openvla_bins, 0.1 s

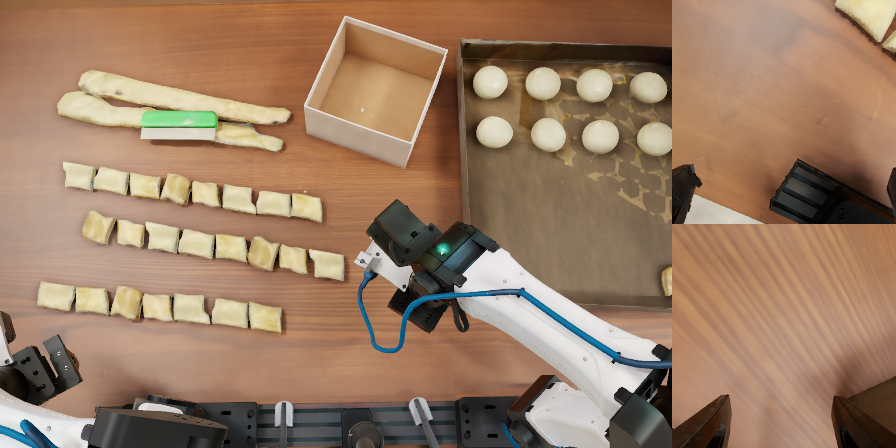R 126 106 835, 1 28 96, 54 -81 23, 52. L -401 211 766, -8 13 99, 86 -50 13, 94. Camera 919, -1 -29 -96

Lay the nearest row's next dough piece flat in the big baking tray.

117 129 130 127 127 121 146 128 128 128 128 128 128 255
